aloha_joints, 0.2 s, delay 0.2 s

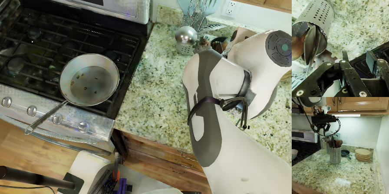R joints 37 -35 -46 -144 -9 137 -51, 481 -44 319, 33 26 -91, -74 66 -8, 37. Camera 43 -2 964, 39 16 -91, 39 -92 0
[0.640, -0.603, -0.806, -2.520, -0.164, 2.391, -0.893, 0.42]

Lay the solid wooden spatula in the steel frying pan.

[0.708, -0.489, -0.924, -2.338, -0.087, 2.323, -0.924, 0.42]
